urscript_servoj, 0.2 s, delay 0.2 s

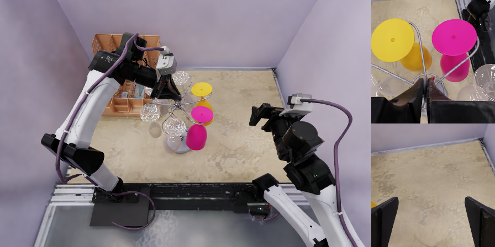R joints 24 28 49 -28 27 10, 230 -277 335, 99 -6 -12, -7 -99 -11, 89. L joints -24 96 114 -70 62 49, 265 32 369, -11 -92 -38, -99 12 0, 4. Camera -112 11 856, 48 -1 -87, -1 -100 0
servoj([0.4173, 0.4971, 0.8542, -0.4849, 0.4692, 0.1804]) # right
rq_move(0) # right
servoj([-0.4272, 1.6787, 1.9913, -1.2265, 1.0774, 0.8609]) # left
rq_move(243) # left

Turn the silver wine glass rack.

servoj([-0.4240, 1.6861, 2.0179, -1.3134, 1.0965, 0.9134]) # left
rq_move(255) # left
